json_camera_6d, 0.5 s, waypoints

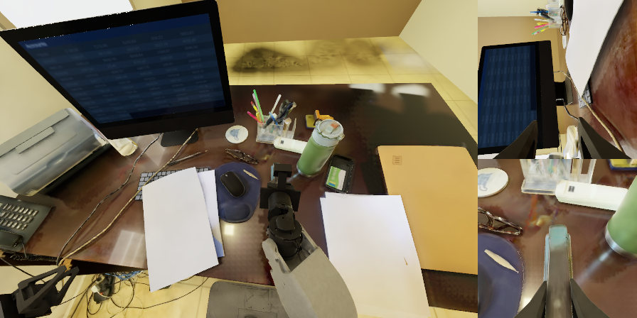R 120 73 527, 14 -41 90, 99 5 -13, 19. L -436 287 427, 67 -61 42, 1 57 82, 35. Camera 586, -8 -51 -85
{"right": {"position": [0.120, 0.073, 0.527], "rotation": [-0.009, -0.910, -0.415, 0.990, 0.050, -0.131], "gripper": 0.019}, "left": {"position": [-0.436, 0.287, 0.427], "rotation": [0.745, 0.542, -0.389, 0.010, 0.575, 0.818], "gripper": 0.035}}

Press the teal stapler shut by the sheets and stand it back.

{"right": {"position": [0.086, 0.077, 0.514], "rotation": [-0.068, -0.907, -0.416, 0.996, -0.039, -0.077], "gripper": 0.000}, "left": {"position": [-0.436, 0.287, 0.427], "rotation": [0.742, 0.540, -0.398, 0.017, 0.579, 0.815], "gripper": 0.036}}
